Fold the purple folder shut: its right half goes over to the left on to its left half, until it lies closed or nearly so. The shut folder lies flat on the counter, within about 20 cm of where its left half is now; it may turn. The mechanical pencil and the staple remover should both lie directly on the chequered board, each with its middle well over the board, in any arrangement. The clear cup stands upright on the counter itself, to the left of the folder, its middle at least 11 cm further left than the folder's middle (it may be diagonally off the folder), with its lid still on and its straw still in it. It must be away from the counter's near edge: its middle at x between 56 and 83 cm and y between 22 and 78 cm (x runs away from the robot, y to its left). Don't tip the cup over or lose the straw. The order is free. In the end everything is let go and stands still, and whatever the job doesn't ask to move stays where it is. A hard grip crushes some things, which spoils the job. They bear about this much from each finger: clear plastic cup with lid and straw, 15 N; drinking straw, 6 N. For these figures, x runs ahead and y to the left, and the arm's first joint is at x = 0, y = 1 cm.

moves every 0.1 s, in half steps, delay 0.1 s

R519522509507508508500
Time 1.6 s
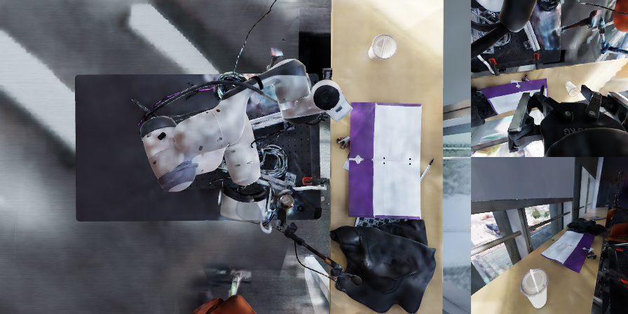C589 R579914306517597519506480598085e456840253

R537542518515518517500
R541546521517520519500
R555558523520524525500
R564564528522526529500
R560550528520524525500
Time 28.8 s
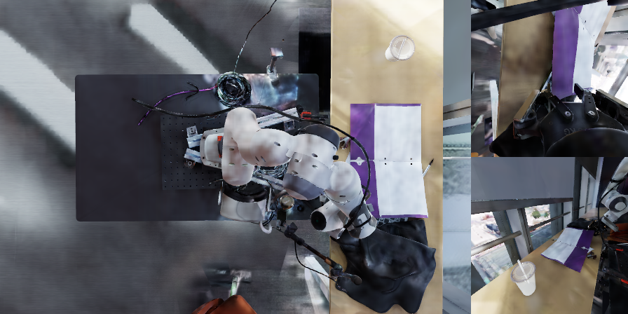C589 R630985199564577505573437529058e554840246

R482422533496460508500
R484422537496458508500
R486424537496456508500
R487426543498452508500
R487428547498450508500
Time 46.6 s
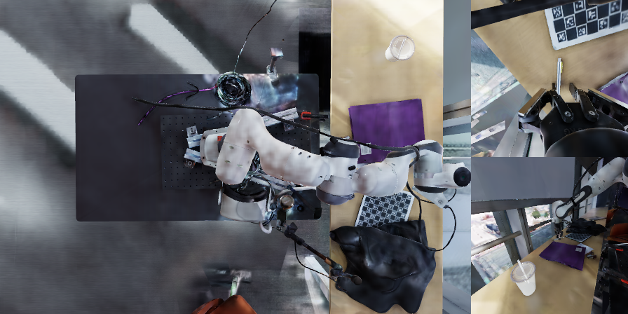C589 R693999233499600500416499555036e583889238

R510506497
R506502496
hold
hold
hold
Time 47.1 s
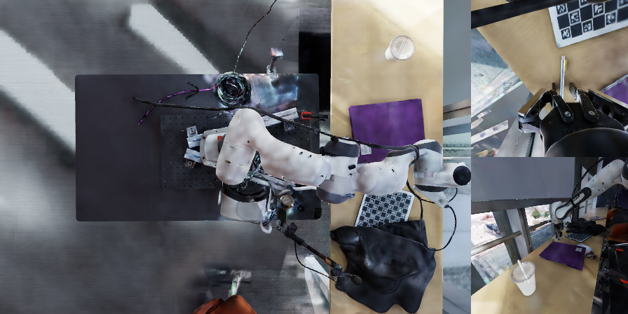C589 R695999233501600499417502556036e583891239

hold
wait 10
R496502500500500502464
R496502500500500502464
R496502500500500502467
R494498502502500502477e498494498
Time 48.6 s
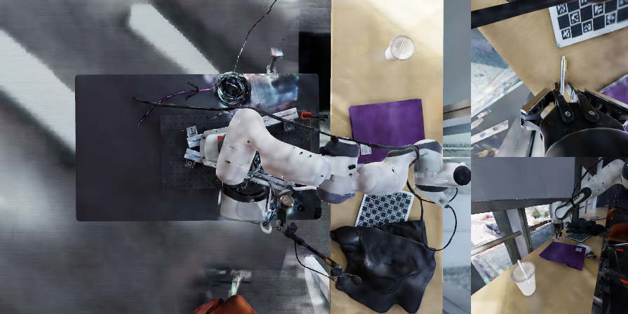C589 R695999233501600499417502556018e583891239

R494498502502500502487
R492492503502500502493
R492492503502500502493
R492492503502500502493
R492492503
R492492503
R492492503
R492492503
R492492503
R494492504
R494492504
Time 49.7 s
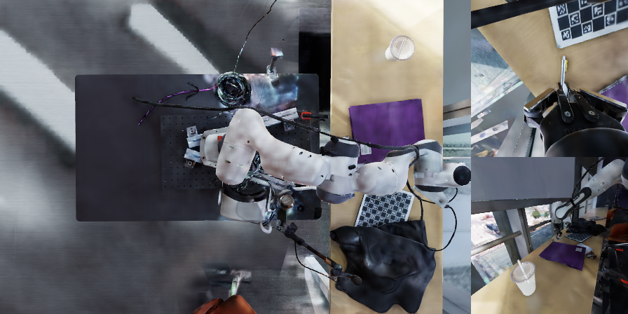C589 R694999232501600499417502556008e583891239

R496492506
R498492506
R502492504
R504494502
R504496502
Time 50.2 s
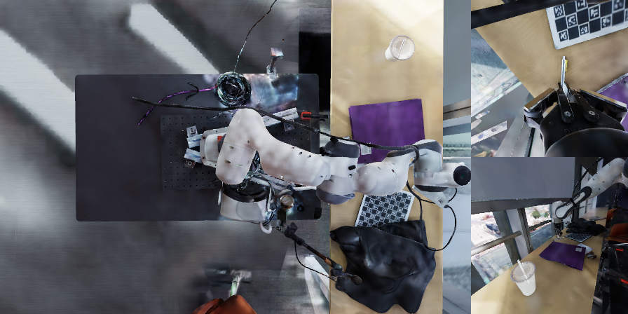C589 R693999233500600499417501555008e583890238

hold
hold
hold
R495472490
R485442477
R470422462
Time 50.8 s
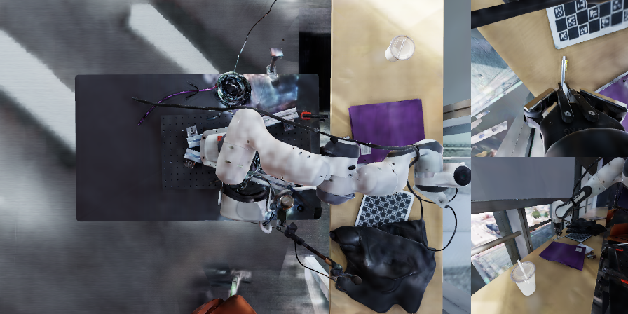C589 R694999232500600499417501556008e582888238

R453414451
R433436444500502502493
R420462441500504502493
R413484442
R417498443502504498493
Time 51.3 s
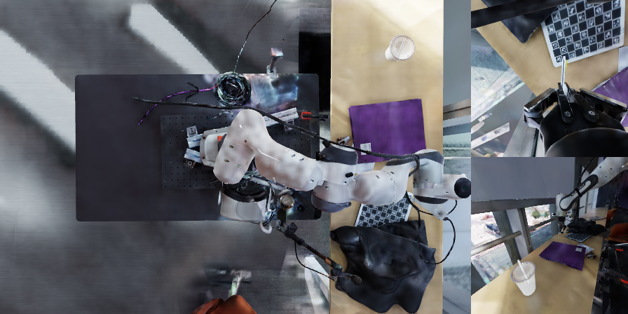C589 R686988222499600499419500559008e577876233

R419502443502504496493
R421500443500504494493
R442498460500502494493
R444496460500502494493
R445496456500502494493
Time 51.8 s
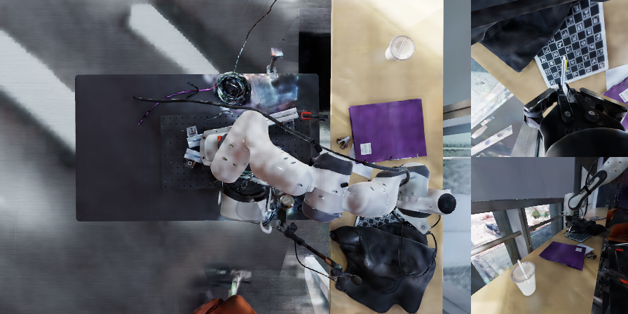C589 R672989210498600499422499563008e570866227

R443498452500502494493
R456498461500502494493
R466512468498500494493
R479522479498500494493
R485530483498498494493
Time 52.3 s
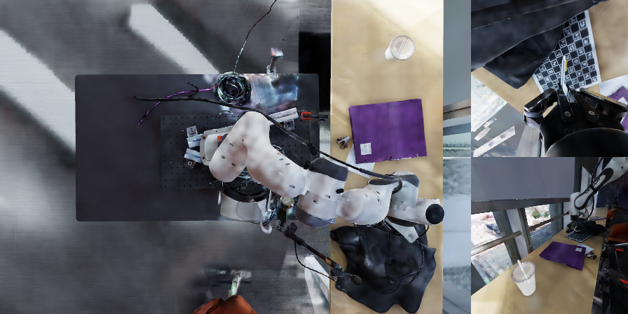C589 R662989203498600500425498566008e565861223

R495532488498498494493
R503530490498496494493
R510528493498496494493
R514530493499496492493
R518532493499496492493
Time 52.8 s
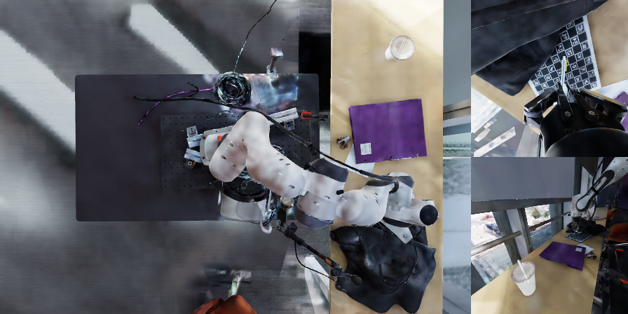C589 R659993202497600500425498566008e565861223

R519534491498496494493
R519534491498496494493
R521528489496496494493
R523522489497496492493
R523516489496496494493
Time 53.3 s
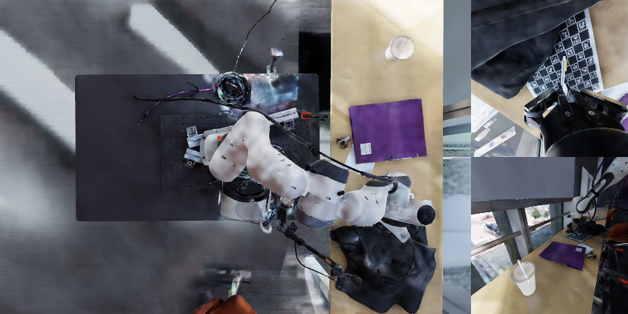C589 R658997202497600501425497566008e565863222

R523514489496496494493
R523512489496496494493
R523512489496496494493
R519512489496496494493
R514510493
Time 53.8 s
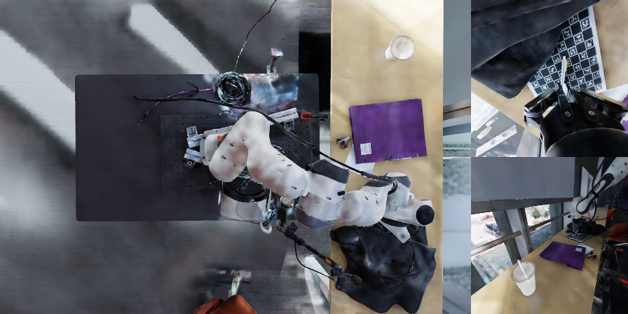C589 R659997202499600500425499566008e566864222

R510506495
R506502496
R504498496
R500498496
hold
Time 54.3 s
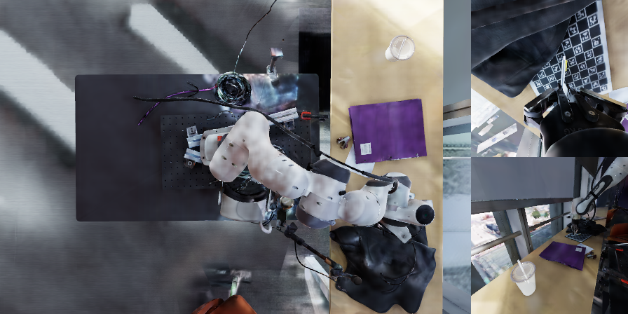C589 R661999201501600500424501565008e567865222

hold
hold
hold
hold
R498500502500500502525
R498500502500500502525
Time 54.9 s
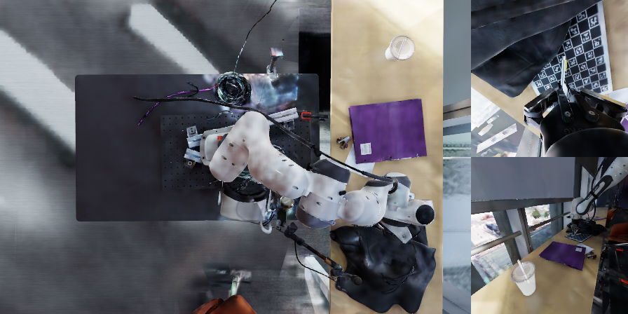C589 R661999201501600499424501565009e567865222

R498500502500500502523
R498500502500500502514
R498500502500500502505
hold
hold
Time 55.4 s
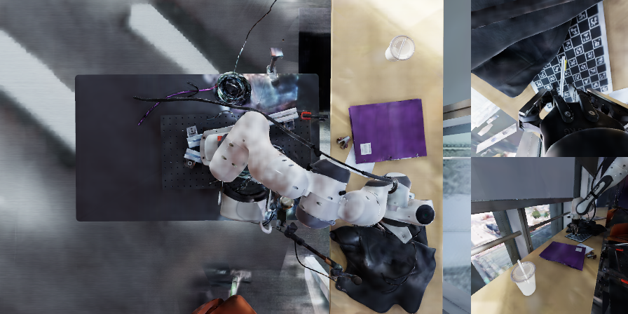C589 R661999201501600499424501565033e567865222

hold
hold
hold
hold
hold
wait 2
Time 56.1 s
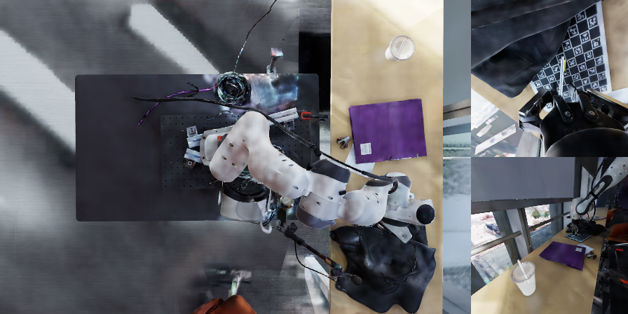C589 R661999201500600499424501565033e566864223

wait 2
R500464500
R498430500
R491404511500502500537
R481388523502502500537
R457406547504502500534
R433434570504504500525
R419458583506504500516
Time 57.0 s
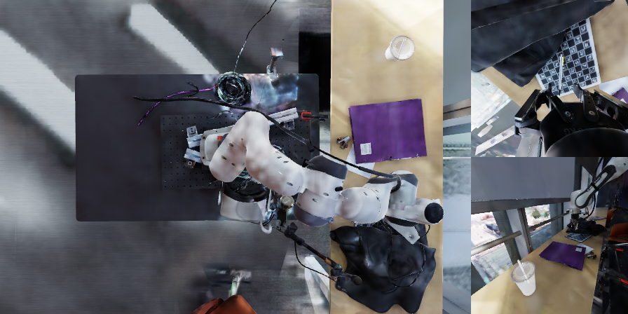C589 R662985202500600497424502564058e563857225

R410474591506504498507
R412476591506506496500
R414478589504506494500
R430478568504506494500
R430480568504504494500
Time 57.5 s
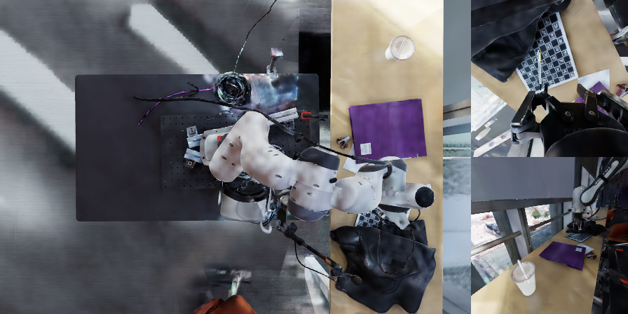C589 R651981217498600498424500565070e557847231

R429482572504506494500
R425484581502506494500
R438486566502506494500
R436488568502504494500
R431490570502506494500
